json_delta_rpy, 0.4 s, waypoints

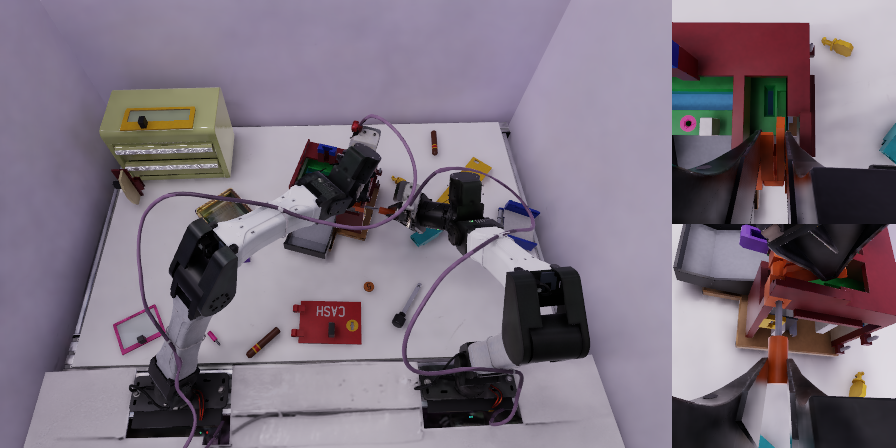R 357 -162 141, 42 84 -35, 88 -29 38, 16. L 425 -85 167, 78 -26 -56, -31 -95 0, 19. Camera -156 -6 958, 51 -3 -86, -4 -100 1

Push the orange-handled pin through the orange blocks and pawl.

{"right": {"position": {"x": 2.7, "y": 8.4, "z": 1.0}, "rotation": {"roll": -0.2, "pitch": -0.5, "yaw": 0.4}, "grip": 0.00}, "left": {"position": {"x": 0.8, "y": 0.1, "z": 1.9}, "rotation": {"roll": 0.1, "pitch": 0.0, "yaw": 0.1}, "grip": 0.00}}
